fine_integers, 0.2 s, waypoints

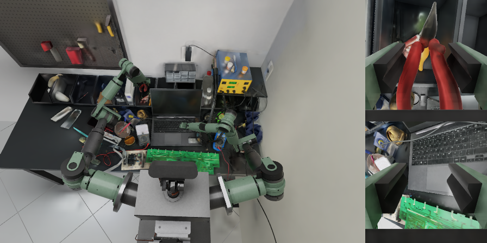R 395 -45 213, 39 56 -73, 11 -82 -56, 44. L 726 254 199, 33 -15 -93, 11 -97 20, 45. Camera -185 -22 1294, 50 0 -87, 3 -100 2
39498,-4464,21315,-24701,254,-5517,4367,72642,25417,19939,29170,2072,4826,4480

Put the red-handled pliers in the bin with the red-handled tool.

39550,-4548,21235,-24732,299,-5471,4388,76013,24970,12564,29004,-930,9972,0
